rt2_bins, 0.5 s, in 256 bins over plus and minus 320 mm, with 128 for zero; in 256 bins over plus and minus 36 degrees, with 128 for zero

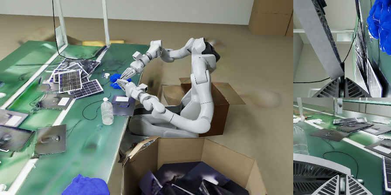R 509 117 137, 61 71 -36, 76 -65 0, 7. L 529 141 127, 76 -65 0, 0 -1 -100, 6. Camera 129 1623 1037, 11 -82 -56, -99 -14 0

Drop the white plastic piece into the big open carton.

0 128 128 128 128 128 127 200 128 128 128 127 128 128 255
